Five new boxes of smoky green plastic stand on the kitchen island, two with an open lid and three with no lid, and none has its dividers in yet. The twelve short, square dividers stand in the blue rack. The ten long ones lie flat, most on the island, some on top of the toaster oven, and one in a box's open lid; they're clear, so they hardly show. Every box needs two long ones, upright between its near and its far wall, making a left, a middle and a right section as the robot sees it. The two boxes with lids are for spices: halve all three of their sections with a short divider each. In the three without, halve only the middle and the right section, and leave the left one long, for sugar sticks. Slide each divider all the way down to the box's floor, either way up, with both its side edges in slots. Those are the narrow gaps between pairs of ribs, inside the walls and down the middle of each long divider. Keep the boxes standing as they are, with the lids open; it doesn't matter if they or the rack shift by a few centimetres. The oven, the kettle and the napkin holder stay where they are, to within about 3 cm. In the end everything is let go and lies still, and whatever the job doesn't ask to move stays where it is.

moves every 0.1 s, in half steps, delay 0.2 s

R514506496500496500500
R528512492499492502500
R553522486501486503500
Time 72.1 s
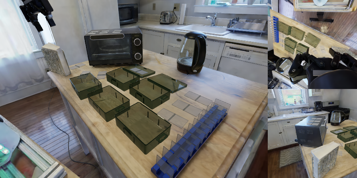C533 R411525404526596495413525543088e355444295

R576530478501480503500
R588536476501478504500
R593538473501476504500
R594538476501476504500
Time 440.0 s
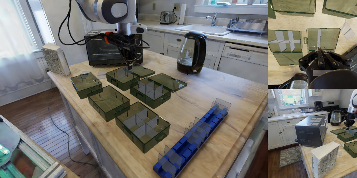C533 R491576417502600506434496575002e418449342

R500506500
hold
hold
hold
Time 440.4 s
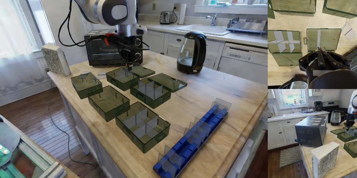C533 R491577417501600506434496575002e418449342

hold
R500502500499500502498
R498506499499498504498
R498504499
R498504499
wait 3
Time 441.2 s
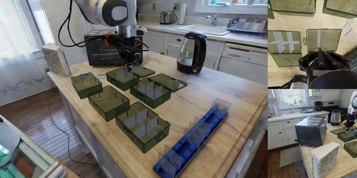C533 R491578416501600506434496575002e419450342

R500500500
R500502500
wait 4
R503502499
R503504499
hold
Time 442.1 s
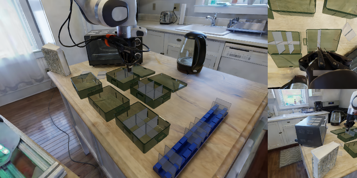C533 R491579416500600506434496575002e419450342

hold
hold
hold
hold
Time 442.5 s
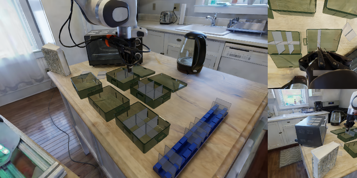C533 R491579416500600506433495574002e420450342

R500502500
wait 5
R500502500
R500504500
R500506500
R500506500
R499506502
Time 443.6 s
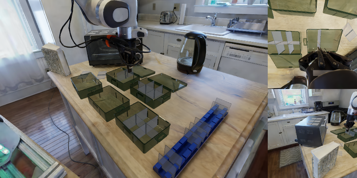C533 R491580416500600506433495574002e420451342

R501506503
R501506503
R501506503
R501504503
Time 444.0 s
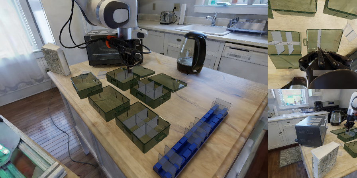C533 R490580416499600505433495574002e420451343

hold
hold
hold
hold
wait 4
